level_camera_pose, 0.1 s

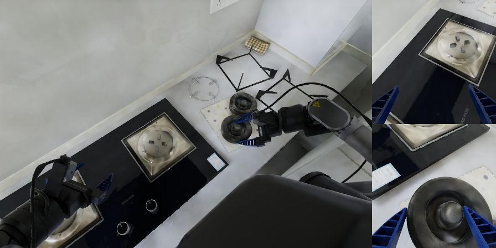R 214 695 362, -76 64 9, 0 -13 99, 80. L -273 575 166, 26 62 75, 95 0 -32, 97. Camera 741, 0 87 50, 100 0 0
R554674340424564509500487599080 L432644291526562575595500468097

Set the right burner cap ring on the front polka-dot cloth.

R553675341424564509501486599040 L432644291526562575595500468098
